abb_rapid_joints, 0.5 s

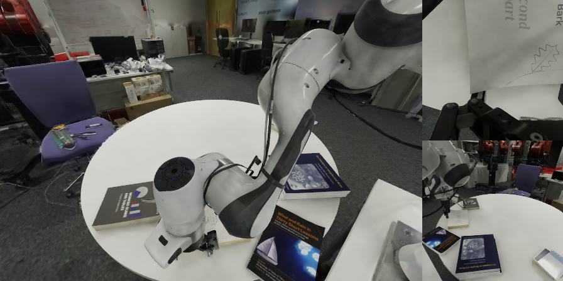R joints -13 62 57 -113 -73 130 -60, 420 394 14, 0 1 -100, -57 -82 -1, 87. Camera 228 464 562, 63 -50 -60, -64 -77 -3
MoveAbsJ [-13.3,62.0,57.1,-113.2,-72.8,129.8,-60.1], vmax, fine, tool0;
g_MoveTo 86.9;

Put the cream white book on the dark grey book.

MoveAbsJ [-12.5,63.0,54.7,-106.3,-69.3,128.9,-47.4], vmax, fine, tool0;
g_MoveTo 87.2;
